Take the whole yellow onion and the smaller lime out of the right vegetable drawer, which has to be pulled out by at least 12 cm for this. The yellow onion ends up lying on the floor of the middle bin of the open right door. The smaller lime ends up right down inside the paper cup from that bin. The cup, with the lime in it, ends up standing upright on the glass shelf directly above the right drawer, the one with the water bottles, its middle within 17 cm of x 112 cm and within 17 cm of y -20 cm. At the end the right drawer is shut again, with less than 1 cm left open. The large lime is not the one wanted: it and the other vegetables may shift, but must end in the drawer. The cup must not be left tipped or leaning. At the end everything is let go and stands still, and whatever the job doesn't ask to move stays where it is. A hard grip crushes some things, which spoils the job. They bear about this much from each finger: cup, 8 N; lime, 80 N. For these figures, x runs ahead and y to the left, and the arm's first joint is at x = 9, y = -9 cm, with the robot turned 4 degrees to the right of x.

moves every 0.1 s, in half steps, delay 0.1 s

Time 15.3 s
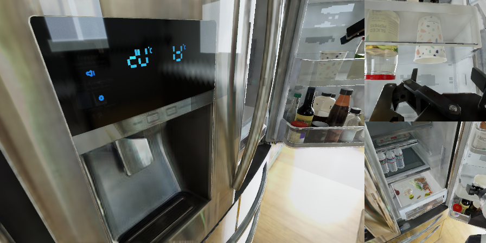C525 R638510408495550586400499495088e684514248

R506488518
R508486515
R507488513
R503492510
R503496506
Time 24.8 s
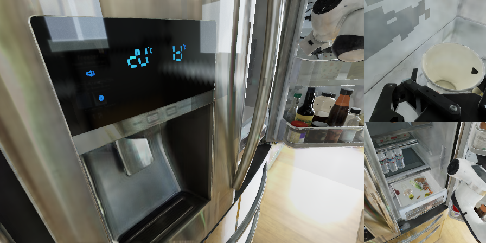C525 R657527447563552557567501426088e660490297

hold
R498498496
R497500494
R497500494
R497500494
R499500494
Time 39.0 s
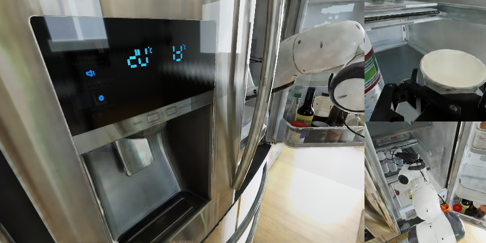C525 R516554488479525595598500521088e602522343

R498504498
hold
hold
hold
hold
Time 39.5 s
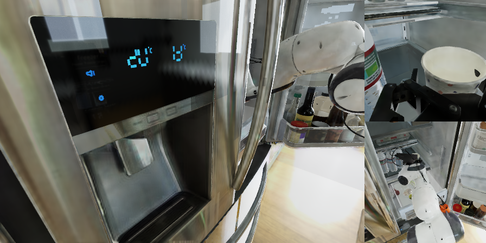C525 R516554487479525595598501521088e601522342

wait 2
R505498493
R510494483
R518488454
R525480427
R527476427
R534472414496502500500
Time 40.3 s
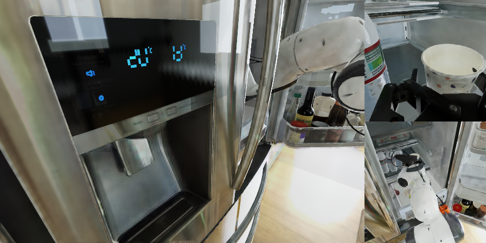C525 R516554483478523595597500522088e601519339

R541474405494502503500
R541480411494502501500
R553486406486498505500
R563490403481494510500
R560494418481494510500
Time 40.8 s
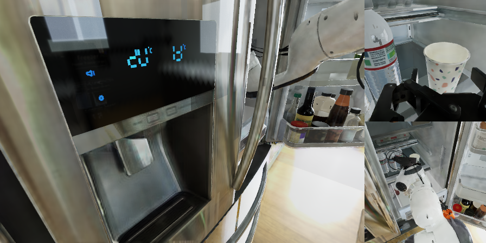C525 R519550470476526594597503524088e607509330

R546496437473508551500
R530496457465524592500
R515500470458538623500
R506500477457542633500
R502498484468532602500
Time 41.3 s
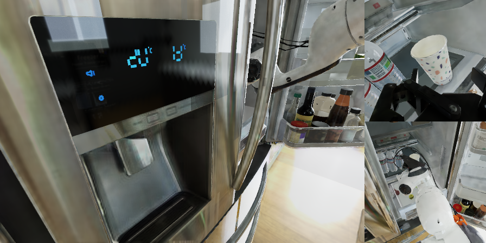C525 R525550463473531591583555506088e614502325

R505494487466534606500
R505492491463540616500
R507490491459546633500
R507490491457546637500
R507490493468536602500
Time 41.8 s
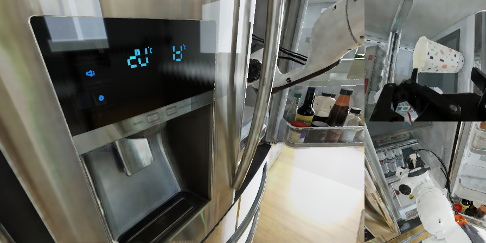C525 R525551462471531591529593478088e614502325

R507490493466538606500
R507490493463542616500
R513506485457540597500
R520522478455532569500
R525536469452524543500
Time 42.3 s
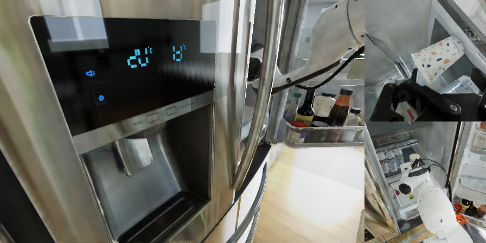C525 R526552462472533590460581458088e615502326

R526544463451518531500
R528546459450514525500
R528546457450512521500
R528548455450510521500
R528548455452508519500
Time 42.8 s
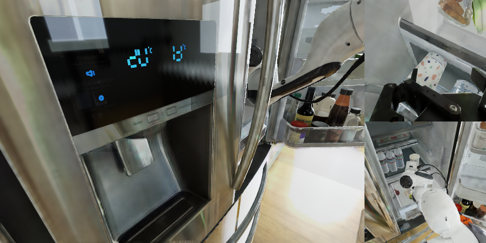C525 R529561459475554581436553445088e618501326

R527550451451508515500
R527552449451508513500
R524556443451508509500
R520558438450506507500
R513562432450504503500
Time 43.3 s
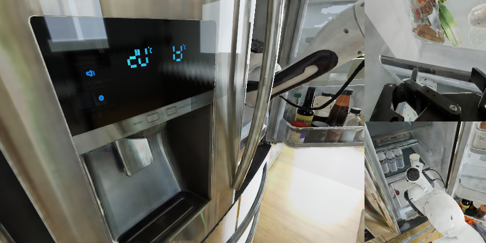C525 R533572453473572564425526439088e621500327

R509564427450500499500
R500566424451498493500
R495560426455494490500
R487552435461492490500
R483540447467490489500
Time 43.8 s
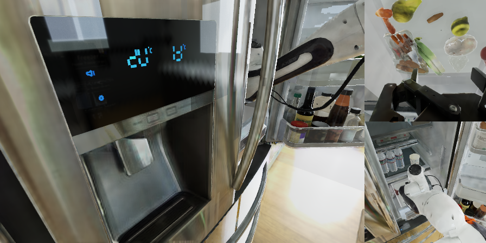C525 R535585441476588541422508438088e622500327

R480534462473490491500
R481528472477490494500
R480524478481492496500
R482520482483492496500
R482514482484492498500
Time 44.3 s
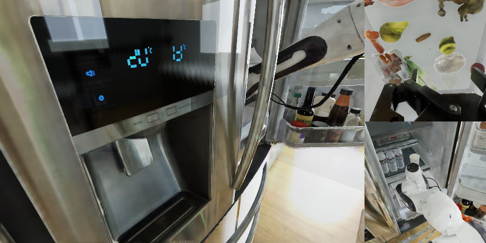C525 R534592434481594529423504436088e620501328

R482512482486492497500
R482510482486490499500
R482510482486490499500
R482506486488490499500
R485502489490492501500
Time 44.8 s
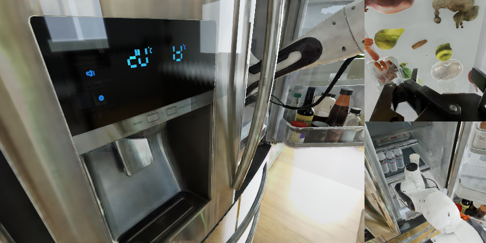C525 R533595432483596524423503436088e619502330

R485500491492492501500
R485498491492492501500
R485496491492492501500
R485496493492492503500
R487496495494492503500
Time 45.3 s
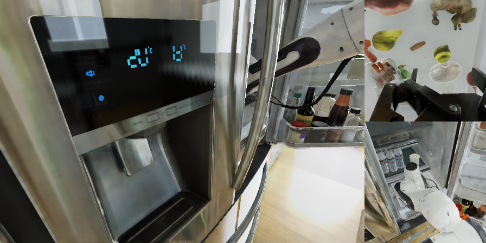C525 R532595431483596521424501435088e619503331

R494498499496494500500
hold
hold
hold
hold
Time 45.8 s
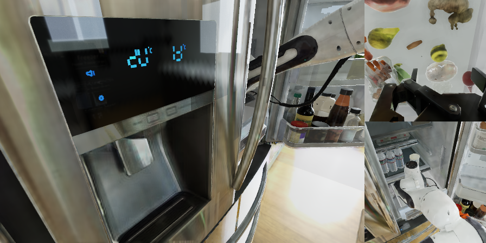C525 R531595431482597519426500433088e618503332

hold
hold
R496528502498494500480
R488558505496486500480
R487568507496484500482
R481582514496482502492
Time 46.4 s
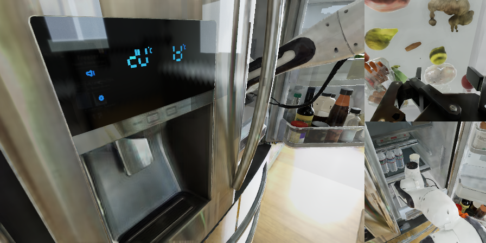C525 R531598430482597516429499430073e618505333

R478580520498482504500
R478566520498486504500
R478556520500490504500
R478544518502494504500
R479538516504496504500
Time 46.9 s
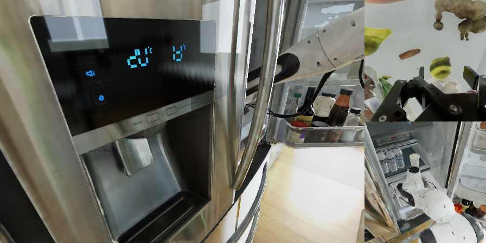C525 R529612432482598510435496424068e615510339

R481528512504496504500
R485524512504498504500
R487520511
R487518511
R487518511
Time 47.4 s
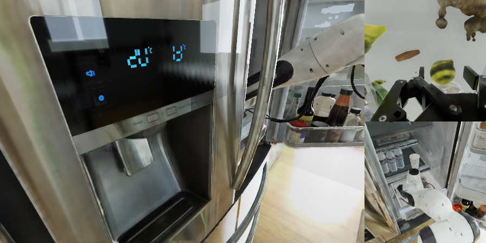C525 R528617432481598510437495423068e613513342

R487520511
R487520511
R489514509
R491508509
R491504507
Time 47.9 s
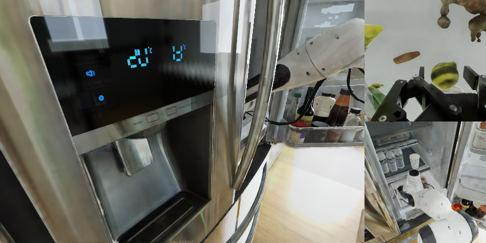C525 R527621433481598509437495423068e612514343

R491500507506500501500
R491500507506500501500
R494502505
R496504502
hold
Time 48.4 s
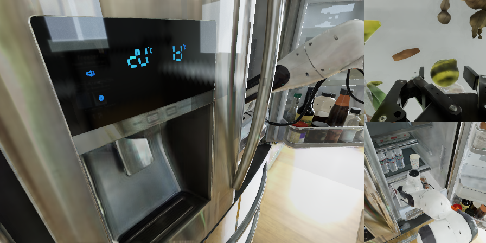C525 R526620434479597511437495423068e612515343

R504502502
R506500501
R508500503
R506500501
R504498500
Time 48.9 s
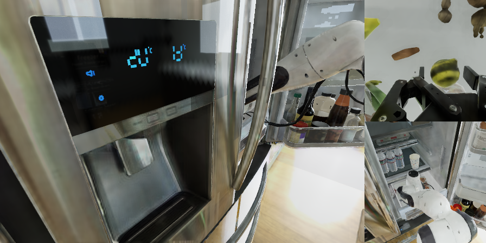C525 R525621434480597512437496422068e612515343

hold
hold
hold
hold
hold
hold
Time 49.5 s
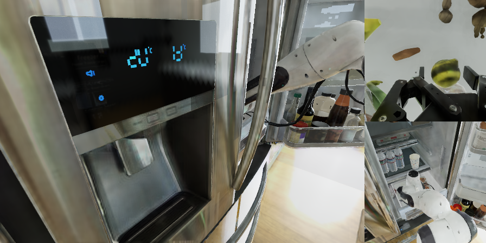C525 R526621434480597512437497423068e611515343

R502498498500500500460
R502498498500500500460
R502498498500500500460
R502498498500500500464
R502498498500500500473
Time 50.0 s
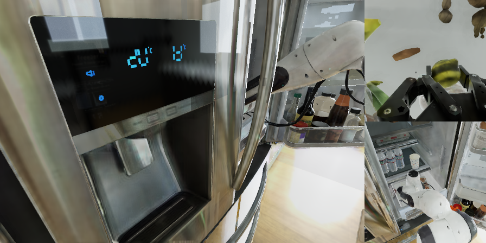C525 R526621434480597512437497423043e611515343

R502500498500500500482
R502500498498500500485
R502500498498500500485
R502500498500500500485
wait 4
R508466495
R515430492
R520392500502504504490
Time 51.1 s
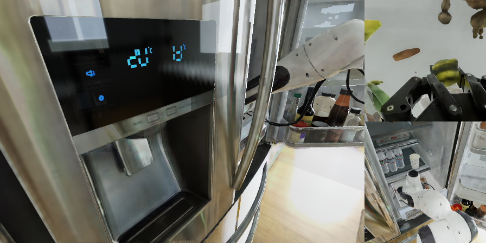C525 R526619434480597513437497423036e613513342

R527366505505508508490
R530352519509514511490
R529348529512518515490
R528350535514522519490
R522352540514522521490
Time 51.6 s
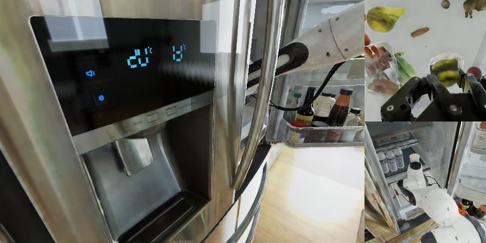C525 R529595439476594523431500427036e618506335

R517354547518520522490
R509356553520520524490
R502358562525518526490
R497360569527516527490
R488362578531512529490
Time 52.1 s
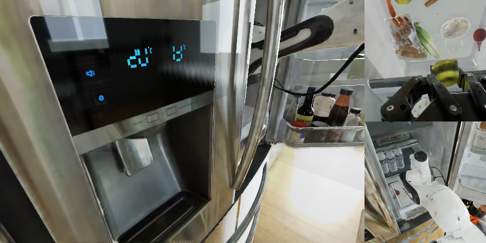C525 R533567449468586540422500437036e623500328

R480362586533510531490
R477364593537508530490
R474364597537508530490
R477406575526504521490
R479446552515502513490
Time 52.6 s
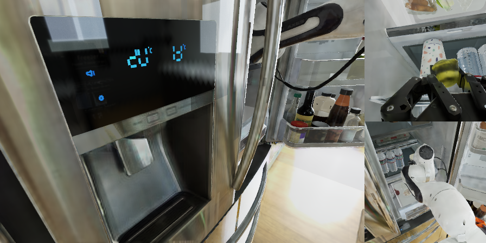C525 R532541462458568560418500442035e625499327

R479482536507500507490
R481496530
R481500528
R482500526
R484496524
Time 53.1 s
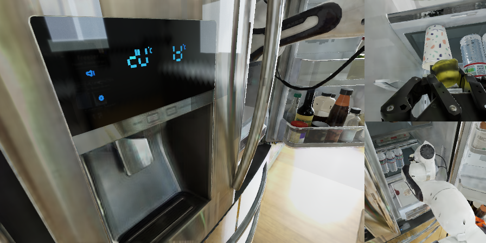C525 R532537465456564563418500443035e624499328

R488492517
R491490509
R496490502
R498494496
R501498494
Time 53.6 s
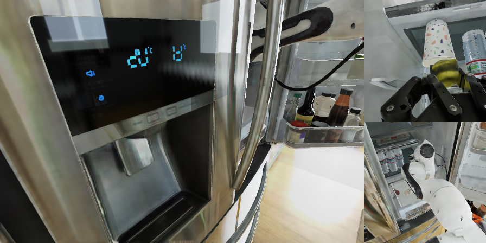C525 R530537468455562564418499443035e623501331

R501502494
R503504494
R504504496
R504504496
R504504496
R504504496
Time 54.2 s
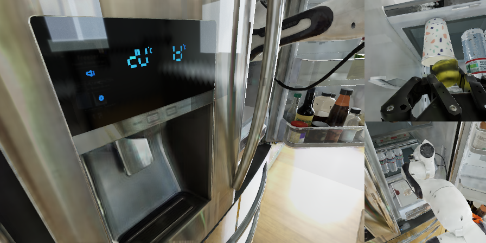C525 R529536468455562564418499443035e623501331

R504504496
R504504496
R504502496
R504500496
R504500496
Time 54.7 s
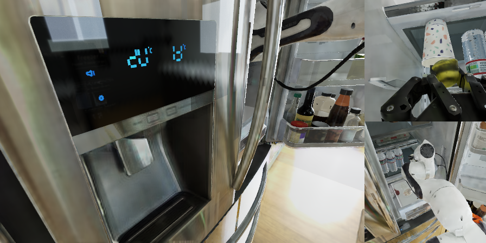C525 R529537468455562564418499443035e623501331

R504498496
R486502518502500502490
R466506542504500504490
R450510563507500505490
R438514579509500505490
R443512572509500505490
R444516568504500502490
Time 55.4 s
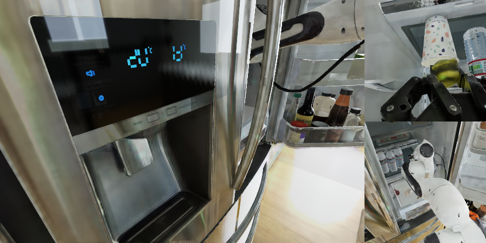C525 R526539472454562564418498442035e620504335

R450514559
R457508549
R464514540500500496490
R469518533495500492490
R475518529495500492490
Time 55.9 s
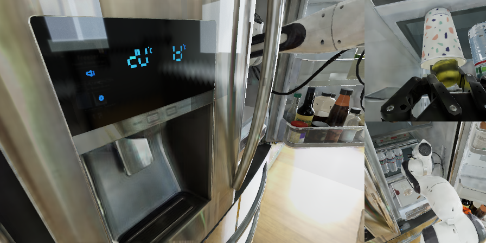C525 R521542479453562563418497442035e616511342

R477512526497500494490
R478512524499502494490
R480516522497502492490
R480518520497502492490
R482518522497502492490
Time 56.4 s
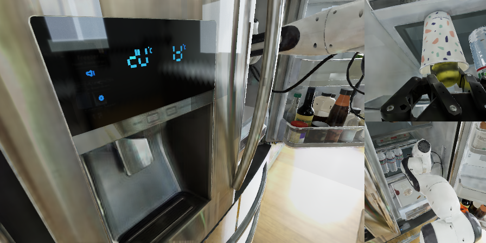C525 R520546480455567559419497442035e614515345

R484514522499502492490
R486510521501502494490
R486506520504502496490
R488502517504502496490
R487502515504502496490
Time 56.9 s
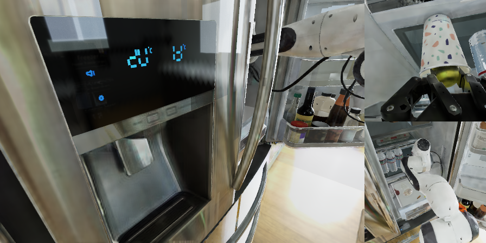C525 R519547481456569557419497442035e613518347

R487502515504502496490
R489500515506502497490
R493496513
R497492508
R501490506
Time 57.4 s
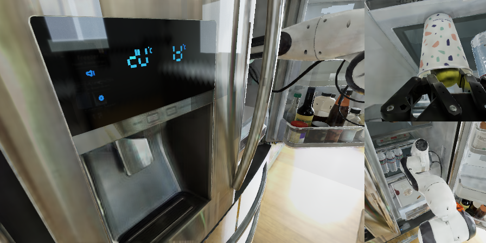C525 R518549482458570558419500441035e611520348

R502492502
R502496500
hold
hold
hold
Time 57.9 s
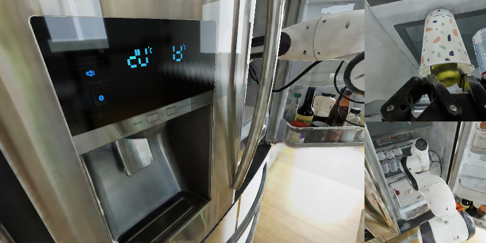C525 R518547483458569559418499442035e611521348

R502502498500500500514
R502502498500500500505
R502502498500500500505
hold
hold
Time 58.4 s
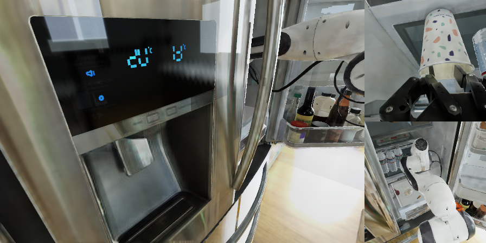C525 R518547483458569559418499442040e611521348

hold
hold
hold
hold
hold
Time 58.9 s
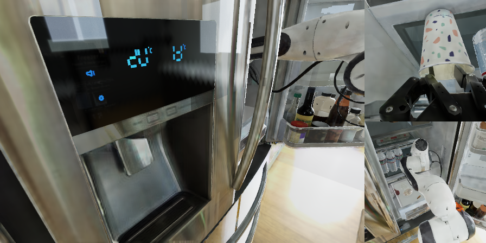C525 R518548483458569559418499442040e611520348

R502498498
R511478485504500504500
R519460472511500507500
R537452448511500507500
R553454428507500505500
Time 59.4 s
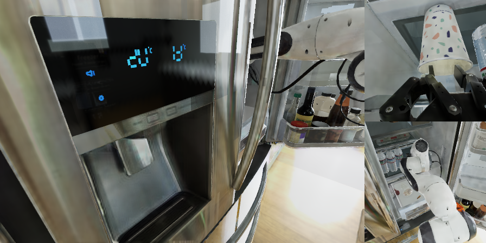C525 R518545482456565562418499442040e612518346

R553468430
R560480420496500496500
R562492413491498495500
R562498411489498493500
R558514418484494485540
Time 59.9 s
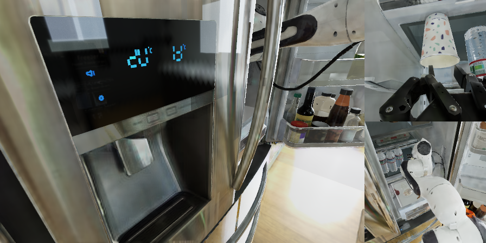C525 R526538472456564563418501443040e619505336

R551530425480490480540
R538552442477484470540
R524566459474478464537
R514578477472474461529
R505584489472472459520
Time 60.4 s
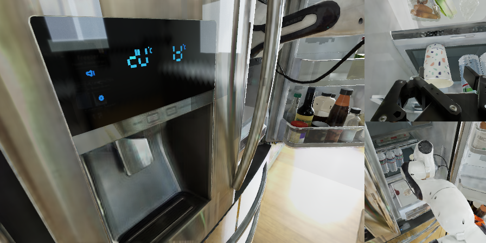C525 R535546460464577553421506438073e623500329

R504584496470470461511
R504588498468470461500
R497562506477476474500
R502558502478478476500
R509560493474476477500
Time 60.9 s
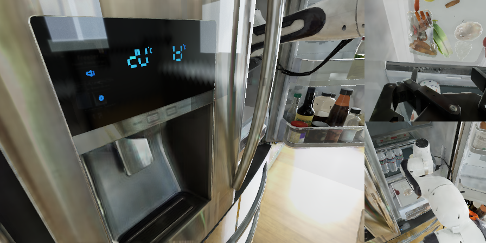C525 R539563455479592532433511426088e620505335

R507548491476478480500
R511552487476478480500
R516558480474476479500
R514552480474478480500
R518556476472478481500
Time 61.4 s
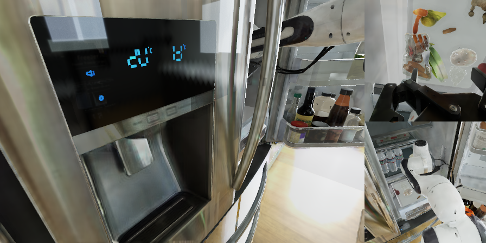C525 R544573450490598518442508419088e617509339

R521560472470478481500
R520556474472478483500
R521558472470478483500
R525560467470476483500
R521556472470478485500
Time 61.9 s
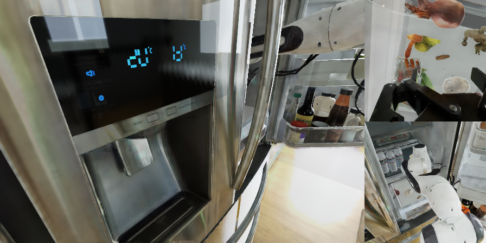C525 R550585443503600500450502413088e615513343

R523558470470478483500
R523558470470478483500
R521554470470480485500
R510538481477484492500
R505530485481486494500
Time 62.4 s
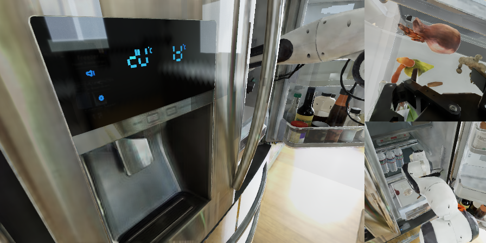C525 R557596435516597485459493409088e613518347

R505524487483486494500
R505520487483486494500
R501520490483488496500
R497518492486488497500
R495516494488490497500
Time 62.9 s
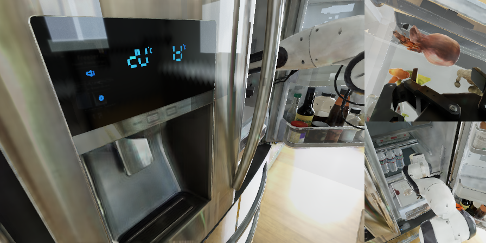C525 R561602431522595478462487408088e611521349

R495514494488490497500
R493512495488490497500
R493512495490490499500
R492508497490490499500
R490504499492492501500
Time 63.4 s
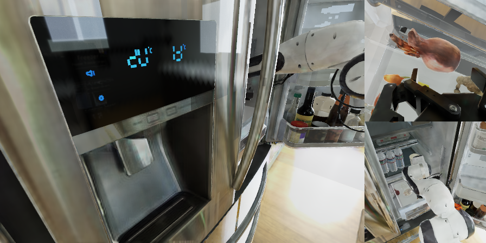C525 R563605430526593474464484408088e611523350

R488500501494492503500
R486498503494494503500
R486496503494494503500
R486496503494494503500
R485496508496496502500
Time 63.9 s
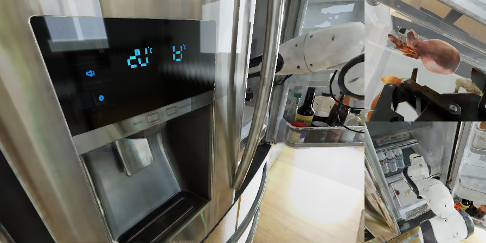C525 R563605429527592472465483408088e610524351

R487496509
R491494509
R495492507
R496494504
R498496500
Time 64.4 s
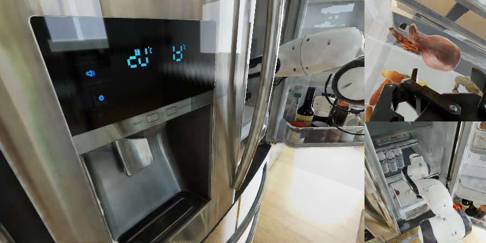C525 R561605430527592472467481408088e609527352

hold
hold
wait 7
R513516489495498488500
R524530480489494475500
R530542477489494471500
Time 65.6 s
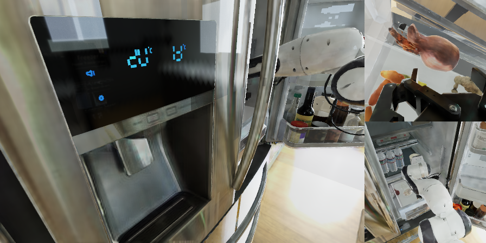C525 R562606428530590469467480408088e608528353

R527548485491494471500
R518536498496496480500
R519526504498498484500
R519518506501498488500
R519514504501498490500
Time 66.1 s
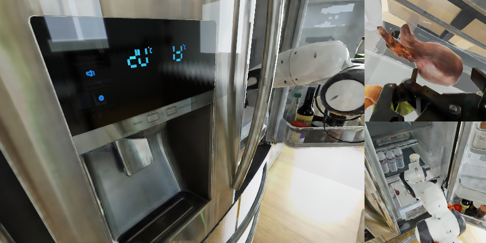C525 R566614424542584466467478408088e605533354

R515508505501500492500
R514508503501500492500
R514508501503498492500
R516512500503498492500
R516514498503498492500
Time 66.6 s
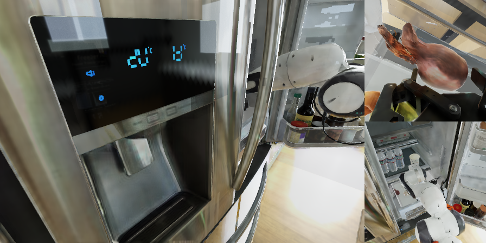C525 R568616423544583465467479408088e604534354

R516516498503500494500
R512512501504500496500
R510508503
R507504505
R505502508506500497500
